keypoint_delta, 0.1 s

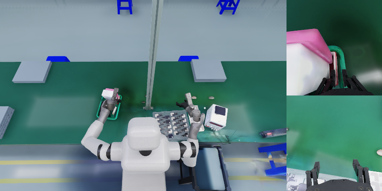R 350 1209 622, -22 60 77, 96 -2 29, 72. L -237 1336 709, 11 77 63, 99 -1 -17, 16. Camera 1402, 1 87 49, 100 -1 0

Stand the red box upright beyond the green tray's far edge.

L493501503494500500503500499
